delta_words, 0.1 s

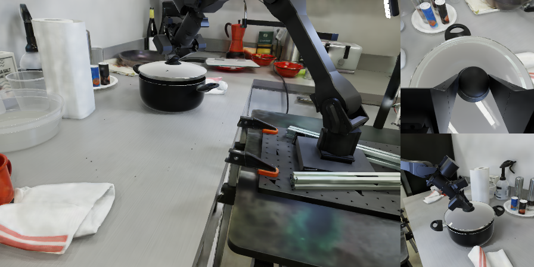R -85 192 963, -42 76 50, 76 0 65, 41. Camera 363, 3 45 89, 100 -6 0

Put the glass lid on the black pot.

R down 4 near 1 tipaway 0 close 41
